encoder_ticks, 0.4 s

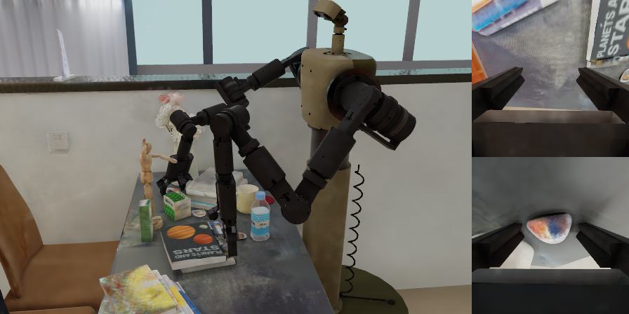R joints -28 100 36 -29 14 85 -85, 574 -268 5, 24 -41 -88, 86 51 0, 77. L joints -124 -79 111 -110 -33 140 -39, 394 422 142, -6 0 -100, 4 -100 -1, 78. Camera 492 1494 791, -10 -93 -34, -99 10 0
1725,3183,2460,1714,2202,3014,1082,77,632,1145,3313,792,1673,3636,1599,78

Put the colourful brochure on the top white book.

1726,3178,2458,1696,2208,3026,1082,68,632,1145,3313,792,1673,3636,1599,78
